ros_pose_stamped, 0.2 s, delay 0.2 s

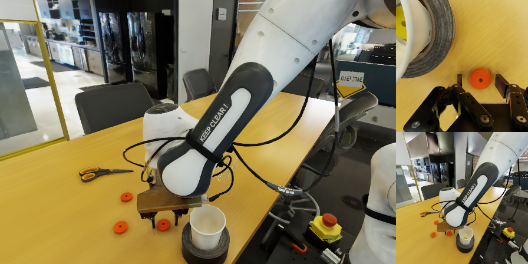R 449 192 18, 0 0 -100, 60 80 0, 59. Camera 112 459 516, 59 -68 -44, -74 -67 5
pose: {position: {x: 0.4490, y: 0.1922, z: 0.0184}, orientation: {x: -0.314, y: -0.949, z: -0.001, w: 0.000}}
gripper: {position: 0.0587}

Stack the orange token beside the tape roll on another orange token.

pose: {position: {x: 0.4541, y: 0.1937, z: 0.0155}, orientation: {x: -0.315, y: -0.949, z: 0.000, w: 0.000}}
gripper: {position: 0.0583}
